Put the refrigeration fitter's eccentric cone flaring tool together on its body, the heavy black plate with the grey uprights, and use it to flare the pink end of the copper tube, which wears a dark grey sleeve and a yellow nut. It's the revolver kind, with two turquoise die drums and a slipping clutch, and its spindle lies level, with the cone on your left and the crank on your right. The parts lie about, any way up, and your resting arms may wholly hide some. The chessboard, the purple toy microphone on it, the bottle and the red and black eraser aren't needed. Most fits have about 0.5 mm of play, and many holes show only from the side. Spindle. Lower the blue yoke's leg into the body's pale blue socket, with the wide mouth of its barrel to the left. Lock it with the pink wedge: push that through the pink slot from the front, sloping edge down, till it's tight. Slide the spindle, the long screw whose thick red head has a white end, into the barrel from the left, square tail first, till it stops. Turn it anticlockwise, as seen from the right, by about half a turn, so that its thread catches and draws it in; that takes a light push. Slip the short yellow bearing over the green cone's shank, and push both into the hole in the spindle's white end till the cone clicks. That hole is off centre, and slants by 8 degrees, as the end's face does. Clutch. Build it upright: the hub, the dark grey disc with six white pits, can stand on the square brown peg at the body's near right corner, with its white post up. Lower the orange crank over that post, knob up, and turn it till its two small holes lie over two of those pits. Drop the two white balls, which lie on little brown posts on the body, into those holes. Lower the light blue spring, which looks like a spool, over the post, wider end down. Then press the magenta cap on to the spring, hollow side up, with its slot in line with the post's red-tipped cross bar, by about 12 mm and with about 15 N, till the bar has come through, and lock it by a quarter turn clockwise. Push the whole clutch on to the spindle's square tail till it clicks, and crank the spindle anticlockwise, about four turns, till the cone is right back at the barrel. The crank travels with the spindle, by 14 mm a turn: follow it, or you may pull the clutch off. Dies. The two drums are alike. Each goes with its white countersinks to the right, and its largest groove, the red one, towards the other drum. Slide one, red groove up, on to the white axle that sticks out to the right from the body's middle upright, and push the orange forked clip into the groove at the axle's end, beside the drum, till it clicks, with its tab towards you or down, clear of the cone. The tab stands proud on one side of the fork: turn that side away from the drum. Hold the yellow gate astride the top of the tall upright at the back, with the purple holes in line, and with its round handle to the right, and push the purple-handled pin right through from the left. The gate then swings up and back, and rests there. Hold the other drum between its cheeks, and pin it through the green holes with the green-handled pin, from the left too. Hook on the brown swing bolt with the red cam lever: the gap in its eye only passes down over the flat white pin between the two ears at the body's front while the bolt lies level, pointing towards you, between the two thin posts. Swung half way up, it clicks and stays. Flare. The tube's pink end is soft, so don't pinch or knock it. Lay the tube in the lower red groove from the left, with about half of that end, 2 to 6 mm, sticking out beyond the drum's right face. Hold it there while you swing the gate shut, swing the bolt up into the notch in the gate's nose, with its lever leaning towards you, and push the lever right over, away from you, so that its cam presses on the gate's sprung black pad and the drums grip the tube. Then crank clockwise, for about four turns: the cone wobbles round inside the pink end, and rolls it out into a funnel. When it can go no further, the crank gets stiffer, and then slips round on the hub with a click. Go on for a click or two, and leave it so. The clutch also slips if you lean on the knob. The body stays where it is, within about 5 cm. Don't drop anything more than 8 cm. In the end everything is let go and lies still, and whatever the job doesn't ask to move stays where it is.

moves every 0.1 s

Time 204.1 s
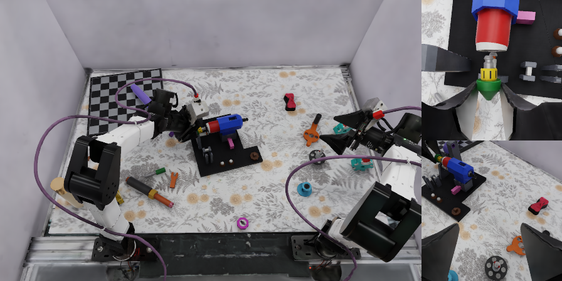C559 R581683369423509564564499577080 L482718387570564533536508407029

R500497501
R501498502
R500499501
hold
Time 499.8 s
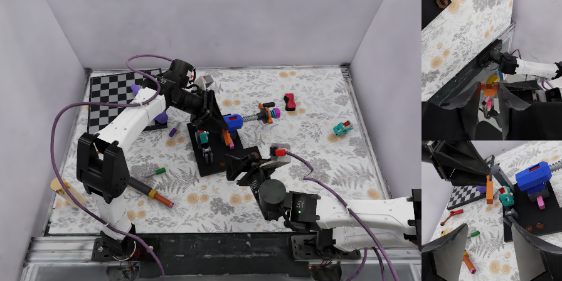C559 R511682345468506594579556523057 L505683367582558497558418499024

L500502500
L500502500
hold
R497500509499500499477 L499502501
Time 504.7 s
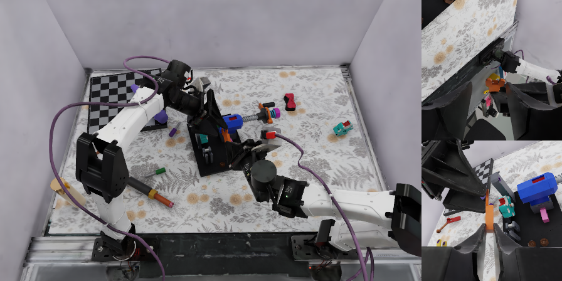C559 R508682356468508594580555523009 L502684367580560497560420502047

L474473502503500498500
L475470500503502497500
L484473496503503497500
L492476495503503496500
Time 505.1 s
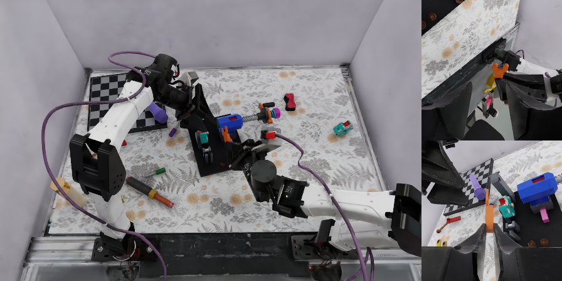C559 R508682356468508594580555523009 L494680369579561499561421503047

L499482494503504496500
L501484494503503496500
L502483496503503495500
L502483497503503495500
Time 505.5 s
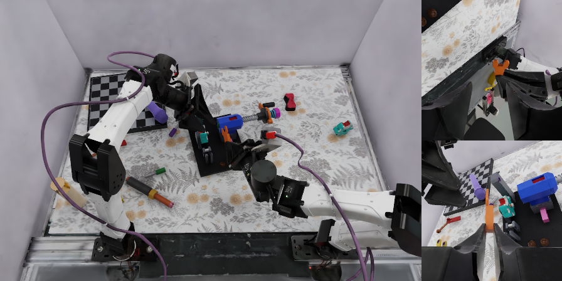C559 R508682356468508594580555523009 L494680368579562498562421503047

L502484497503503495500
L501487498503502496500
L500492499502501498500
L499495499
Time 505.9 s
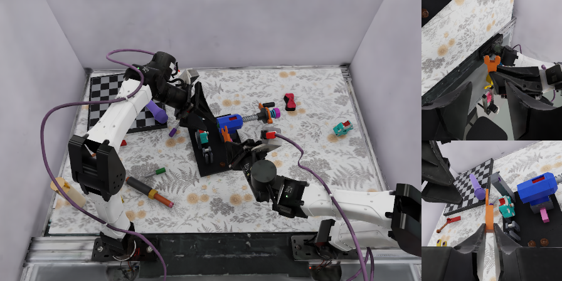C559 R508682356468508594580555523009 L495677368581558497559419500047

L499496500
L499497500
hold
hold
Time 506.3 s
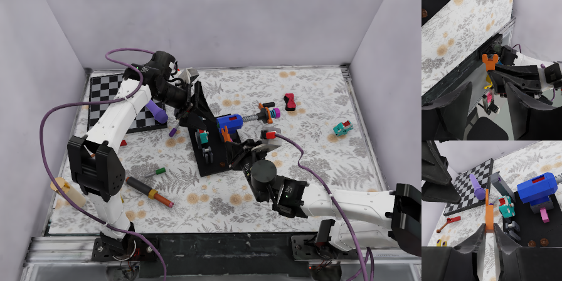C559 R508682356468508594580555523009 L494676368581558497558419499047

hold
hold
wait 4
R511500504499500497492 L492502501505499501500
R521500507498500495492 L483503501510499501500
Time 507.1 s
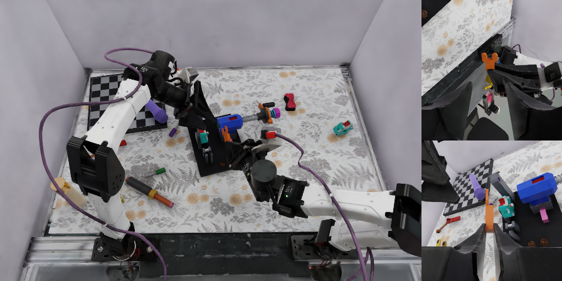C559 R509682357468508594581555522009 L494675368581558498558418498047

R540503517496499488492 L468506502521499502510
R552506522495497482492 L456511501528499503510
R542521528492495471492 L448516504535499505515
R523536528488491463492 L445518507539499506508
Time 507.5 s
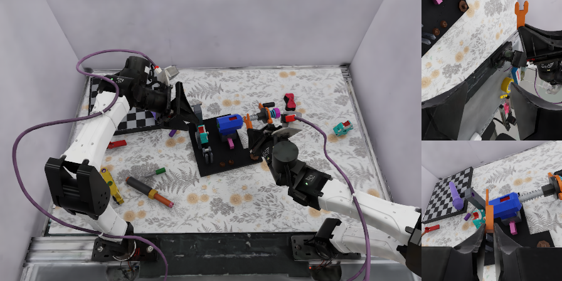C559 R525680367475514596588544516009 L480674366582556515558421480061

R481548521486488461492 L444520510542500507512
R455555516485487463492 L444520511542500508507
R440554508487490468492 L444519512542501508512
R436546502490492474492 L445518511542502507508
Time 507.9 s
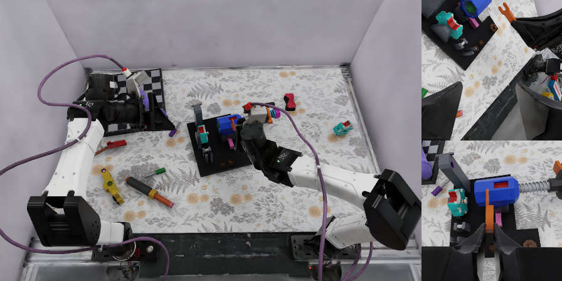C559 R511698374473539588596514523009 L461677366577550540564437456075

R446526500496496483492 L446516510542504506508
R457519501499500487492 L448515508542505506500
R478523500500503491492 L449512507543506506500
R491528500500504493492 L450511505543507506500
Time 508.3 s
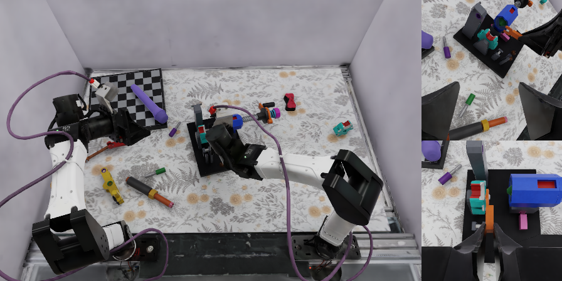C559 R496705375474545585596504528009 L442679368572535559569462438080

R500532499501504496492 L453510504542507505500
R501532500502503498492 L456509503541508505500
R500533501502503499492 L468508502533508504500
R500535502501503499492 L478507501527508502500
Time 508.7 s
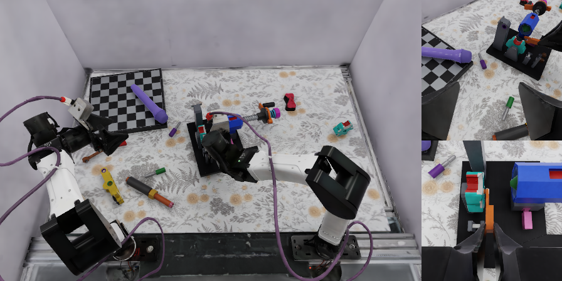C559 R495714376476546586596501526009 L426679368571517569570492429080

R500524502502503499492 L492510501516507500500
R502514500502502500492 L499512500508506498500
R505506498502502500492 L503513500503505497500
R506504497502502500492 L502513500500503496500
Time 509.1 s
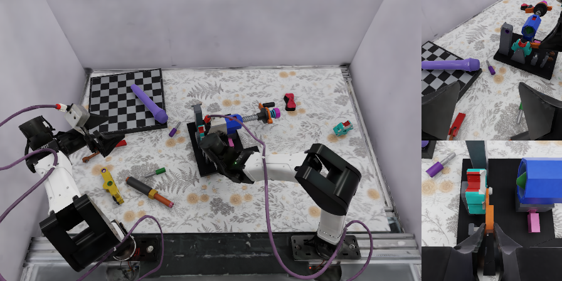C559 R494717377476545586596502526009 L425678368573510567567504426080

R507506496 L502514500497502495500
R508507496501502498492 L502515500496502495500
R507505496500502498492 L501514500495501495500
R503501497 L501511500496501497500
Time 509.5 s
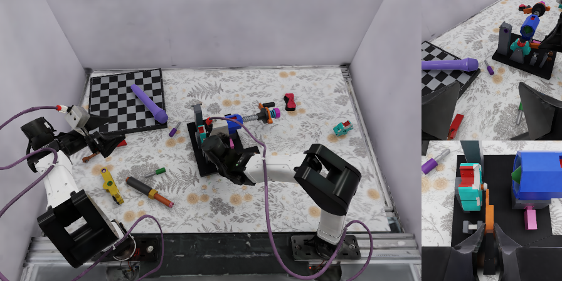C559 R495719376477545586597501525009 L425681369574509566566502425080

R500498498 L502506498498501498500
R499498498 L502502498
L502500499
hold
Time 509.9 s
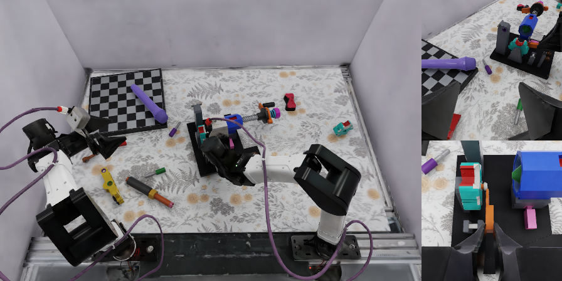C559 R495719376478545587597500525009 L425682369575509565566500425080

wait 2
R497499499501500500492
R495499498501499499492
R494499498
R494500501
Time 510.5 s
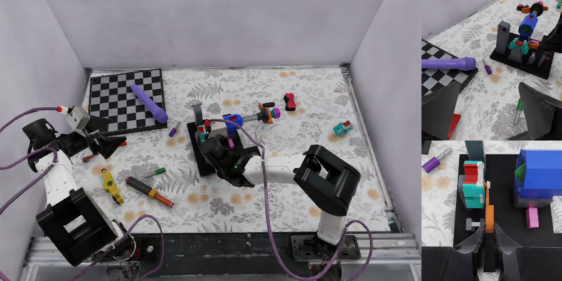C559 R495719375477544587597500525009 L425682369575509565566500425080

R495500504
R495500506
R494500506
R494501507
R494500508
R494500508
R495500508
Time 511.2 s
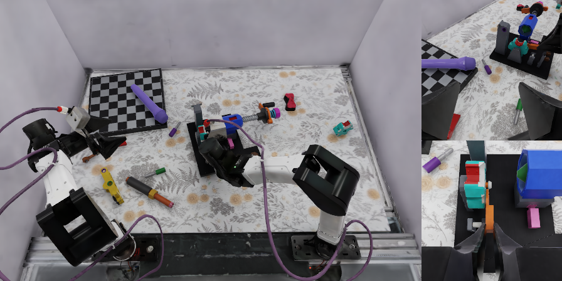C559 R494719375477544587597500525009 L425682369575509565566499425080

R495500508
R496501507
R496501507
R496500506
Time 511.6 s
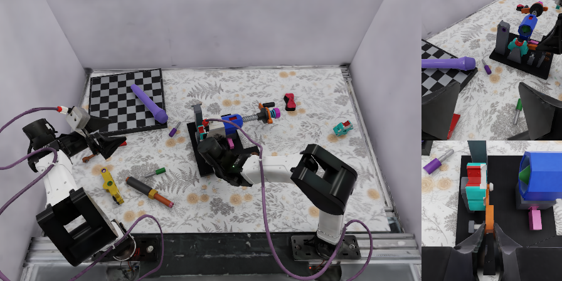C559 R493719376478544587597499525009 L425682369575509565566499425080

R497499503
R497498502
R497498501
R497499500
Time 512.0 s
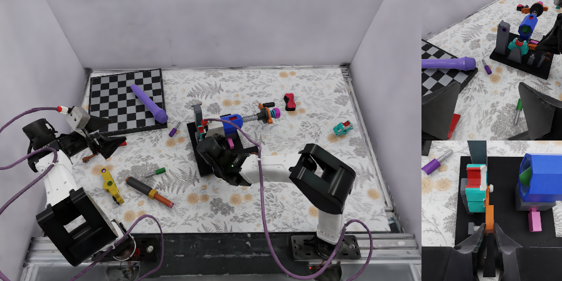C559 R493719377478544587597498525009 L425682369575509565566499425080

R497499500
R498499500
R498500500
R498500500
R498500500
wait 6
R498499501
R498500503
R498500504
R498500505
